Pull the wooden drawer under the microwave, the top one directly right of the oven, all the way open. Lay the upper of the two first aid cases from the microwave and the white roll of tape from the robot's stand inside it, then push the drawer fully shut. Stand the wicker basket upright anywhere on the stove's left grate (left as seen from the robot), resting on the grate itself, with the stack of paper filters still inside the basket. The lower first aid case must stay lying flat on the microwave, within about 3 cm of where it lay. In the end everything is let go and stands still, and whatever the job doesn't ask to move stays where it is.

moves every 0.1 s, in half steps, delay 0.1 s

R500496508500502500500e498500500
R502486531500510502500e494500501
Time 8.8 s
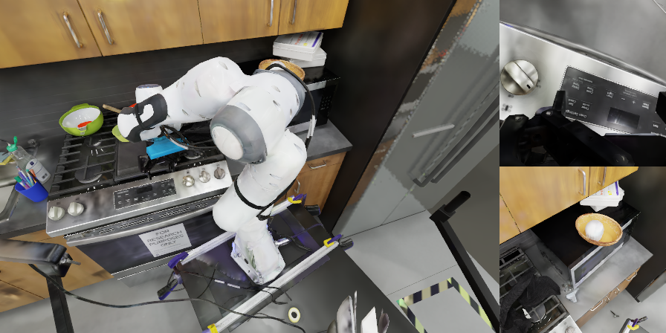C548 R416680400491597478423479440089e506567345

R504468565499518502500e487498505
R511452598497526505500e480498511
R524438626497534505500e476498519
R542428648498540507500e476498521
R567416663498546509500e477498524
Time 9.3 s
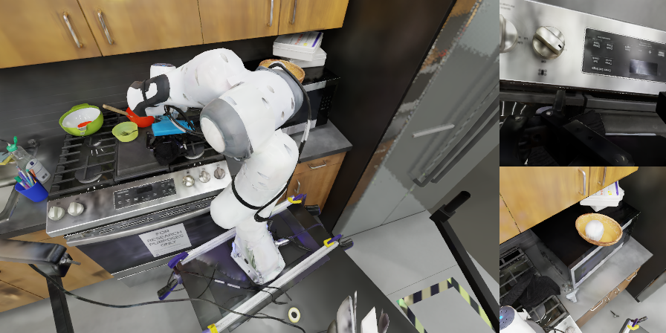C548 R418671419484597480413476456089e503567347

R595406676499550511500e479498530
R629400680500552508500e485500537
R659396670500554508500e490500540
R687390656502556508500e496500542
R716388634504558509500e504502540
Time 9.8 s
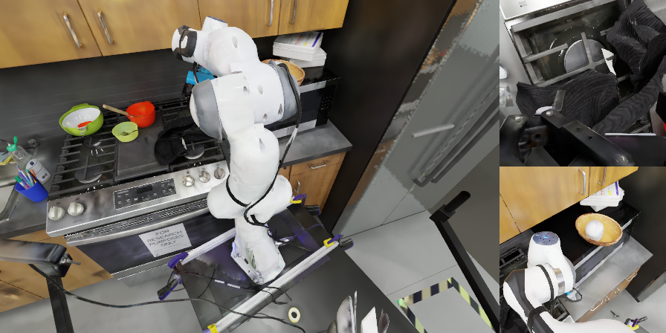C548 R453644469468595495405468506089e500567356

R734388607504556507500e512502540
R742394574506554507500e518502539
R741398546505552505500e524504537
R733404515505548505500e528504528
R716412490505544503500e529504526
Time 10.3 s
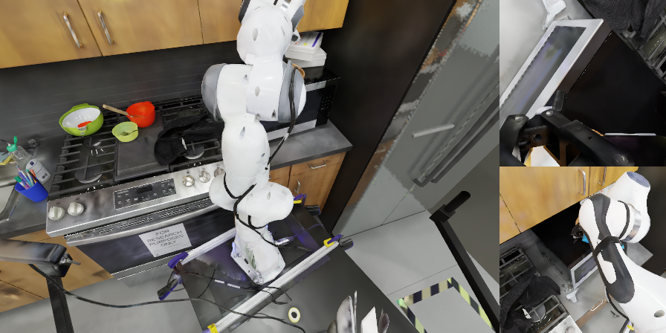C548 R516616490466592519422461550089e504567364

R693424473505538503500e530504521
R662436463502532501500e526504514
R626448461502526501500e523504511
R589462469502520500500e517502508
R548478479502512500500e509502502
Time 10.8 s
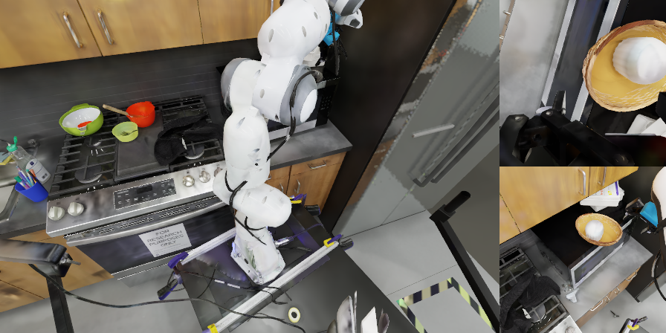C548 R561599482473591532442458570089e511568367

R513492495e503500503
hold
hold
hold
hold
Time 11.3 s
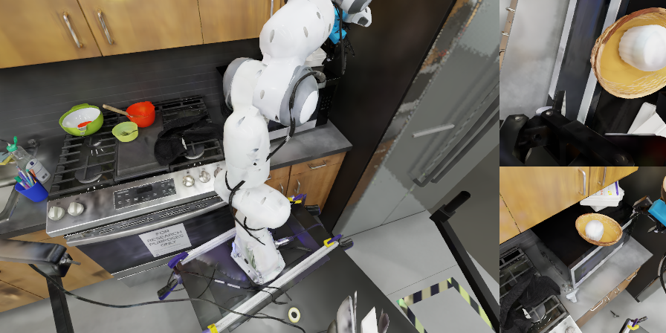C548 R565598481475591533444458572089e511568367

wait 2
R494522508500500500491
R486544518500500500491
R481562523500500500485
R481558521500500500491
R482552517500500500485
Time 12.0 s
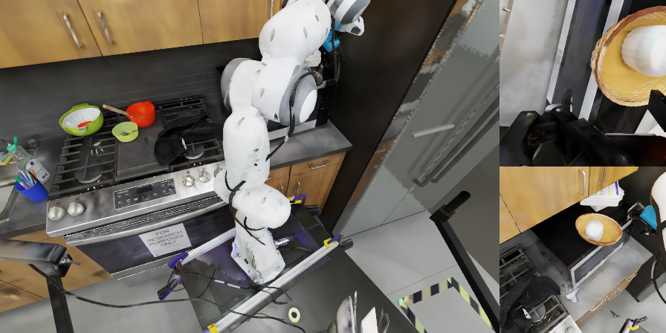C548 R562606485474591533445458572074e510568367

R482554519500498500491
R481556521502498500485
R483556521502500500491
R490532511500500500494
R490526509
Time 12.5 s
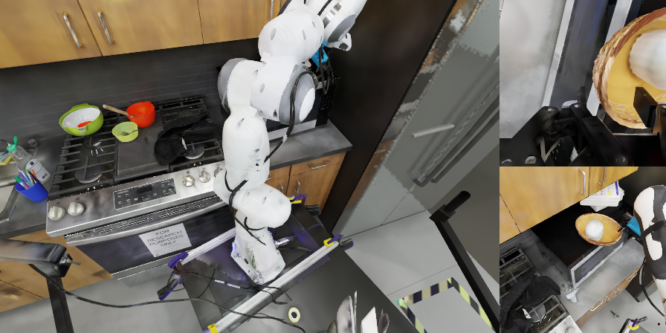C548 R557620490474591533444458571052e509568368

R492526508
R489538513
R494524510
R495512505
R495512503
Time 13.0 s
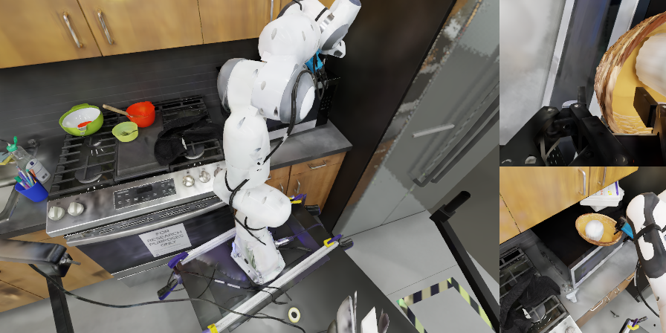C548 R555626492474591533444458572052e509568368

R493518506
R496518507
R498514507
R497514505
R495514505
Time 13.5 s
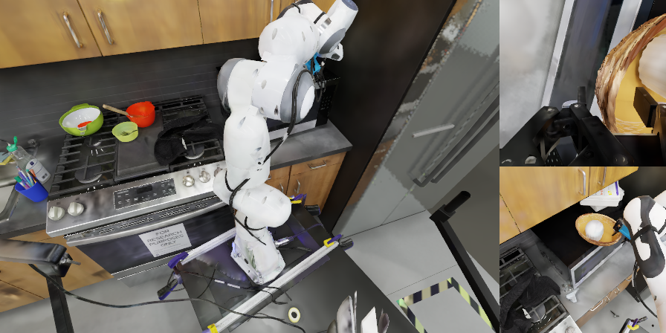C548 R555630493474591533444458572052e509568369

R495510503
R499506502
hold
hold
hold
R500500500502500500460
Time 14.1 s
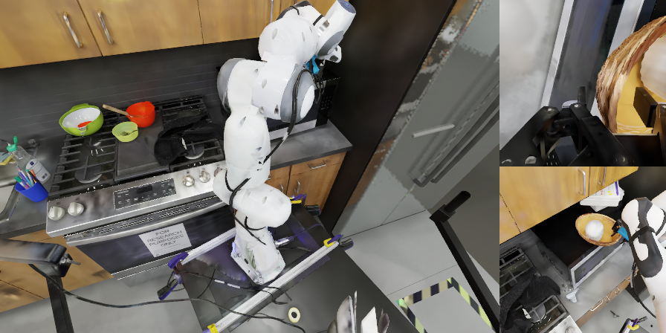C548 R554632494474591533444458572052e509568369

R500500500500500500460
R500500498500500500460
R500498498500500500461
R500496500500500500471
R500498500500500500480
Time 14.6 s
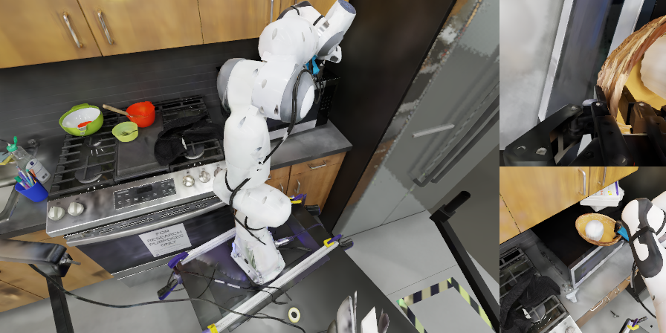C548 R554632494474591533444458571015e509568369

R500498500500500500490
R500500500500502500495
R499472496500500500495
R496444493500500498495
R484434471
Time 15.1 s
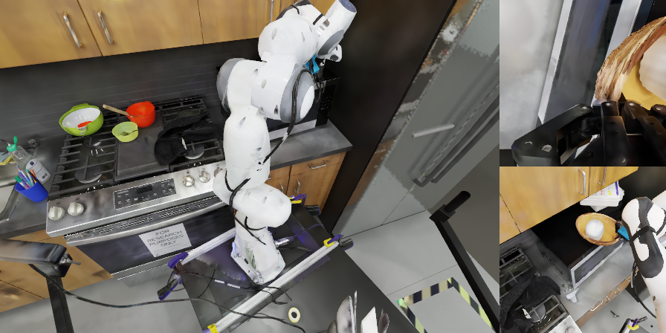C548 R554629494474591533444458571005e508568368

R475450453
R471468443
R473468445
R472464445
R472466445
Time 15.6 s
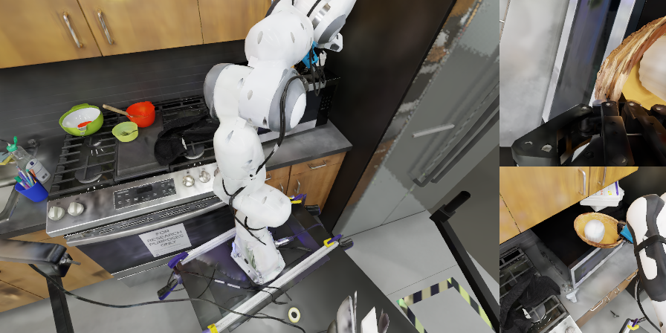C548 R548617482474591533444458571005e502567358

R483480467
R485484473
R487484472
R482476463
R488482476
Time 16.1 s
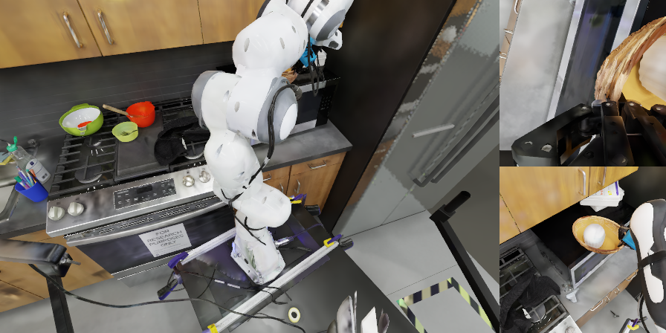C548 R543611472474591533444458571005e497567350

R492492485
R493494489
R492488484
R492488484
R493492487
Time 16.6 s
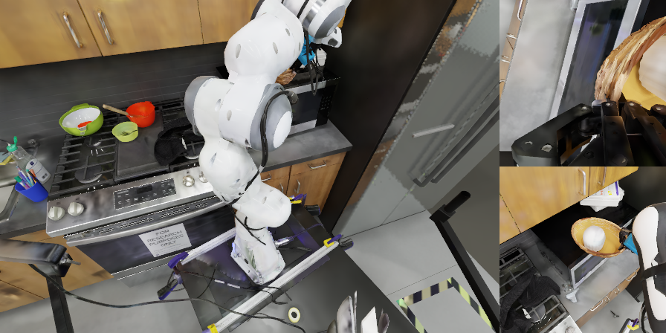C548 R541609468474591533444458571005e495567346

R493492489
R493490487
R495490487
R496496493
hold
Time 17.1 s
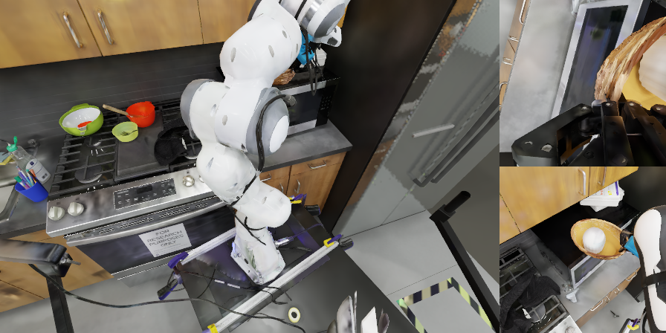C548 R539607465474591533444458571005e493568344

hold
hold
R500496502
hold
hold
hold
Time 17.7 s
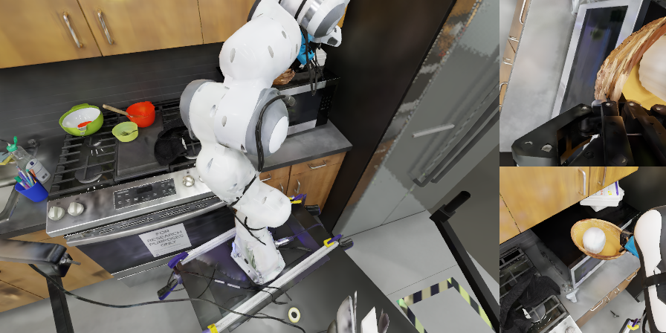C548 R539607465474591533444458572005e493568343

hold
R497500503e502500500
R484506508498500500495e504500499
R467512517496500501495e506500500
R451520527494502500495e510498499
R438526532491502496495e515498500
R420530535490502494495e516498500
R406532536490502494495e518498499
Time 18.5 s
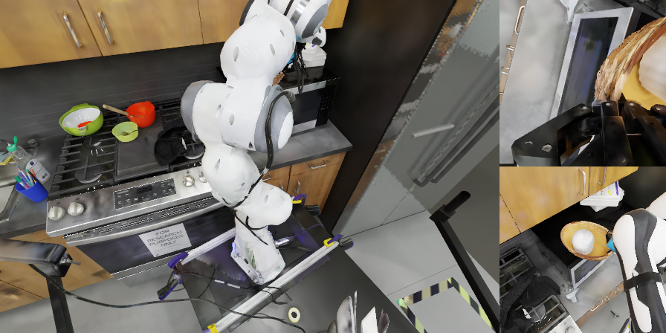C548 R529610470475592529444461574005e494568344

R394534536492502494495e519498501
R377536534492500494495e522498505
R361538530494500491495e522498507
R348540520496500491495e521498509
R337540509498500490495e519498510
